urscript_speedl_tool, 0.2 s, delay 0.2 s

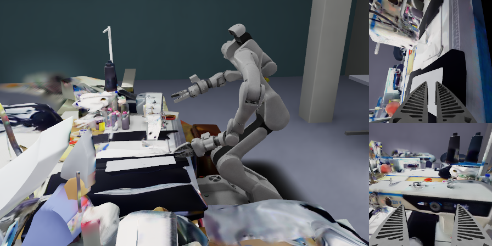R -70 610 2140, -92 36 -17, -18 0 98, 119. L -44 799 1696, -88 40 24, 43 90 9, 19. Base. Camera 847, 0 34 94, 100 0 0

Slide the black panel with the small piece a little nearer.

speedl(in_tool([0.000, 0.000, 0.000, 0.00, 0.00, 0.00]), a=5) # right
rq_move(3) # right
speedl(in_tool([0.002, 0.004, -0.005, -0.01, 0.00, -0.01]), a=5) # left
rq_move(192) # left
set_base([0.000, 0.000, 0.00])
